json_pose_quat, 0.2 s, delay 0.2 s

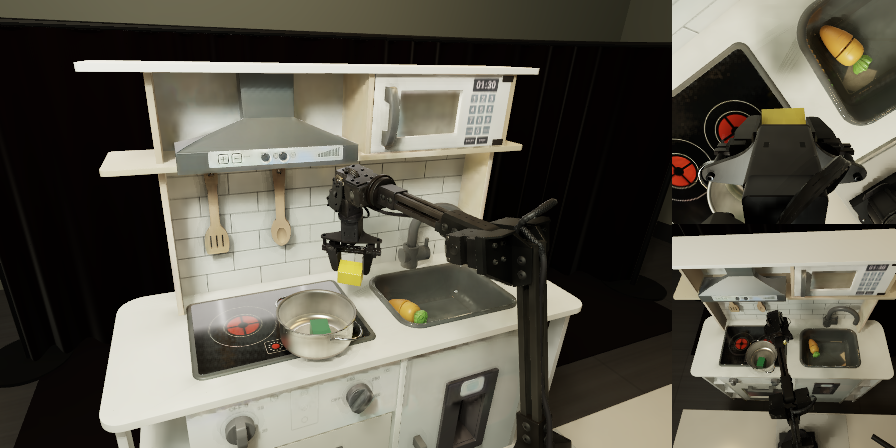R 368 32 90, 11 -12 -99, -62 -79 3, 40. Camera -183 323 416, 84 -40 -38, -42 -91 2
{"arm": {"position": [0.368, 0.032, 0.090], "rotation": [0.040, 0.942, -0.325, 0.074], "gripper": 0.040}}

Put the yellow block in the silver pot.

{"arm": {"position": [0.348, 0.089, 0.113], "rotation": [0.014, 0.979, -0.184, 0.092], "gripper": 0.000}}
